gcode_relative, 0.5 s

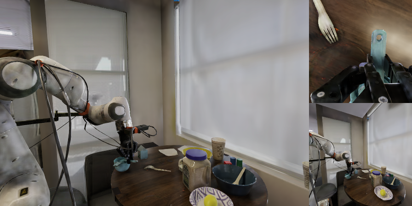R 385 208 68, 9 -20 -97, -89 -45 1, 21. Camera 165 -555 427, 44 90 -7, 90 -44 -2

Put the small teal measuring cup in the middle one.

G91 G1 X-0.2 Y-0.1 Z0.3 A0.0 B0.0 C0.0 S0.0
